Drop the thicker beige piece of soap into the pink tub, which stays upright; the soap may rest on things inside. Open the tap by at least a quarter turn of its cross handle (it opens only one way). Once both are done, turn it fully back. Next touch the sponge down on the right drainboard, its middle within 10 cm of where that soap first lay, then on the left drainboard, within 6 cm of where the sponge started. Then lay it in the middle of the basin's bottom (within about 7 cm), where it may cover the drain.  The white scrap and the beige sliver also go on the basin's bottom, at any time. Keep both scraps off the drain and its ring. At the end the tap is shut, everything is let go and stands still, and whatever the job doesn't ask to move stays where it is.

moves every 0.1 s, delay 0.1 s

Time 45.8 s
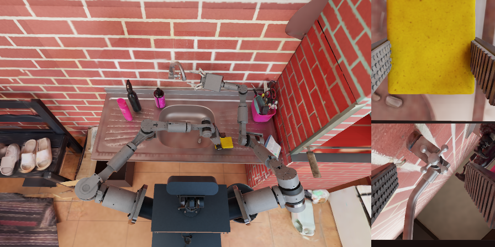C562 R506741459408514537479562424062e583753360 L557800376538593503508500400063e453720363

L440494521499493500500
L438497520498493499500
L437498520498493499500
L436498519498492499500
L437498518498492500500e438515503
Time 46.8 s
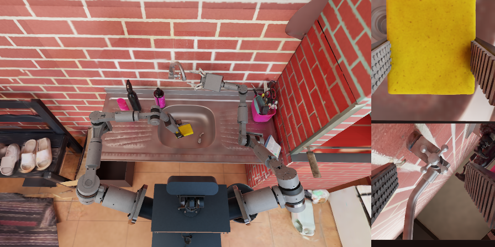C562 R506741459408514537479562424062e583753360 L491796393537593507533495406063e389722373

L433500506500495501500e444510477
L435501501500496501500
L434500499501496502500
L434501497501496502500
L434501496501497502500e451503463
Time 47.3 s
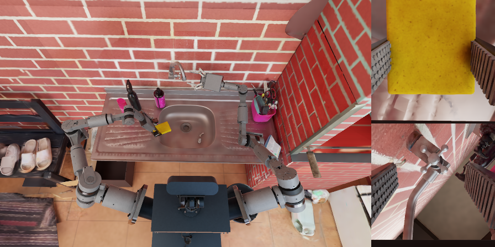C562 R506741459408514537479562424062e583753360 L456795395534593511540496409063e360723360

L433501495501497502500e454504459
L436501493501497501500
L433501493501497502500
L436506487501497501500
L439511480502497500500e463490443
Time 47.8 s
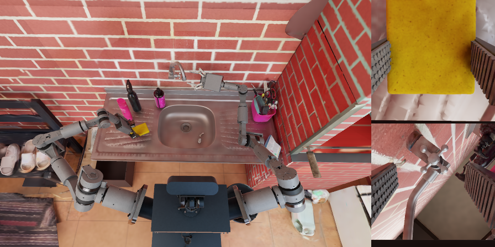C562 R506741459408514537479562424062e583753360 L424795392531594514543499410063e337720341

L455519478501499499500e473497451
L468525478
L483529488
L494528501
L500522502
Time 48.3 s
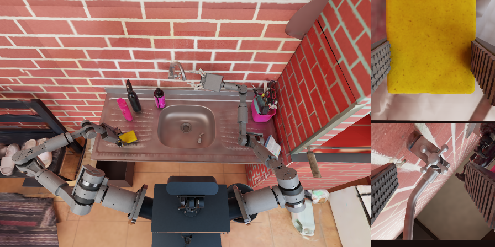C562 R506741459408514537479562424062e583753360 L404807384532593516544500410063e325718320

L500516499e501515496
L500508499e500510495
hold
hold
hold
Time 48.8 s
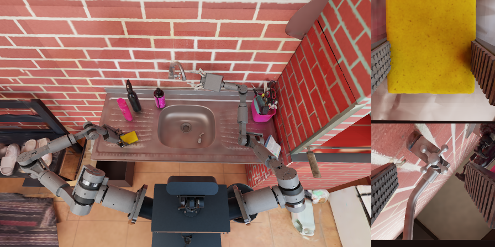C562 R506741459408514537479562424062e583753360 L405811385533593517544501410063e326722320

L500493498
L500486496
L509474498500498500500
L518466500499497501500
L538471511498496502500
L555480519497494503500e541532559
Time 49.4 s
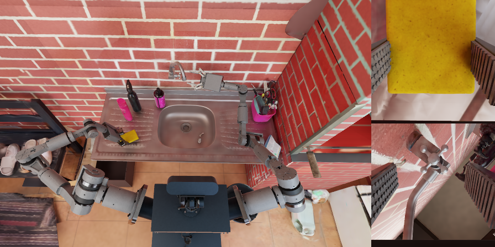C562 R506741459408514537479562424062e583753360 L409801384530594515549499413063e329721326

L565485521499496501500e552535561
L570488521500498499500
L568494519501499499500
L567497519
L566498518502500499500e560518535
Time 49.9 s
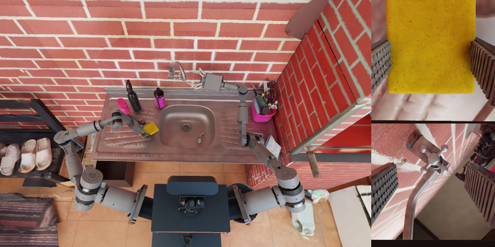C562 R506741459408514537479562424062e583753360 L443796393527595516555498417063e355733353

L566498517e561518528
L567499515501500498500
L568500517502500498500
L561511516
L557520515502500499500
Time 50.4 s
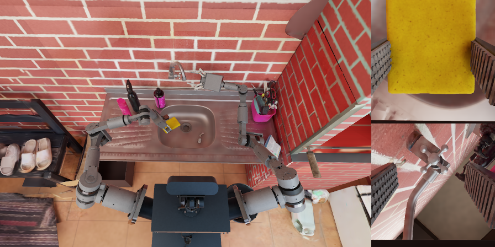C562 R506741459408514537479562424062e583753360 L474796402529594519556499417063e383739367

L541532511e539521497
L527541507e528526491
L517548504
L509551502
L505551501
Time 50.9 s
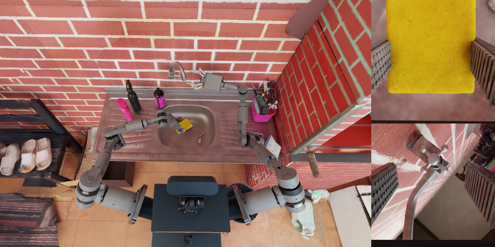C562 R506741459408514537479562424062e583753360 L495816409530593521556500417063e403749365

L503550501
L503538500
L501528500e508515489
L502519501e506512491
L502514499
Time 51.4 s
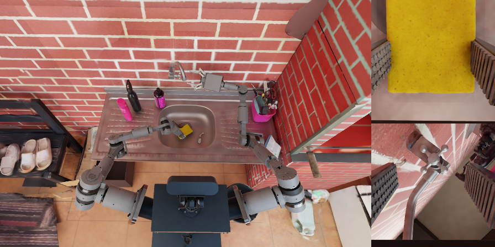C562 R506741459408514537479562424062e583753360 L496837410529593521556501417063e407758359

L500507500500499500519
L500502499500499500519
L500500500500500500515
L500500500500500500505
hold
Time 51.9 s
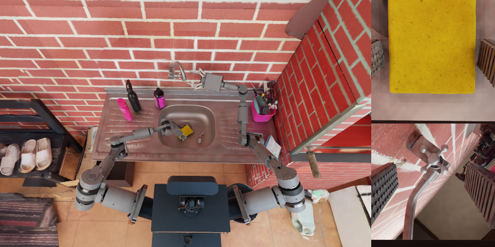C562 R506741459408514537479562424062e583753360 L497839410529593521557500418079e408759358

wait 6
L499494500
L499488499
L497473497
L494460496
L494448497
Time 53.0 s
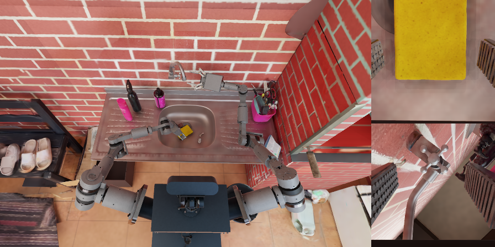C562 R506741459408514537479562424062e583753360 L495831409529593521557501418079e406757360

L493442497
L494439497
L494439498e498482511
L495446498e501485509
L497453497
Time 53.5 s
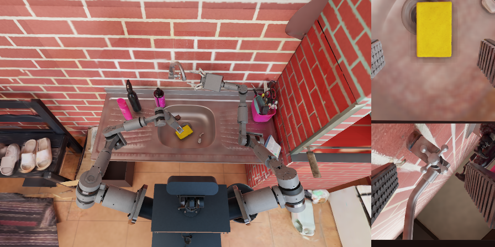C562 R506741459408514537479562424062e583753360 L491804407528594521557501418079e402747366

L497468498
L498481500
L499491500
L500497501
hold
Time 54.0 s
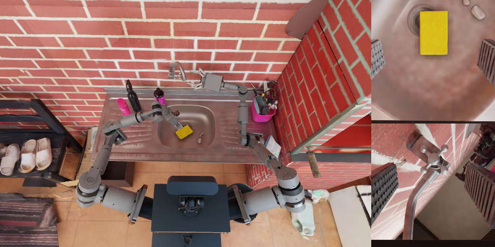C562 R506741459408514537479562424062e583753360 L490789406529593521557501418079e402741369

hold
hold
hold
hold
hold
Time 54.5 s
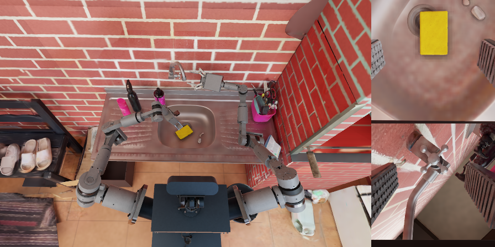C562 R506741459408514537479562424062e583753360 L490789406529593521557501418079e402741369

hold
hold
hold
hold
hold
